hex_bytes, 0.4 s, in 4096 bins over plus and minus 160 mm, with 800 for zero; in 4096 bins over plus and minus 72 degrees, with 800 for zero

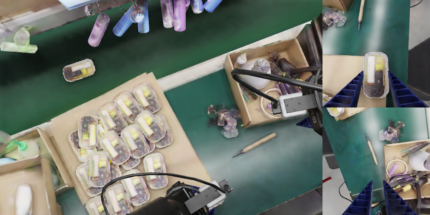R 300 723 211, -21 98 -3, -16 0 99, 23. L 104 832 43, 55 77 33, 53 -1 -85, 51. Camera 879, 0 95 31, 100 0 0

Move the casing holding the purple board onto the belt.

800800800800800800C6296F3E76729088056CA8E3
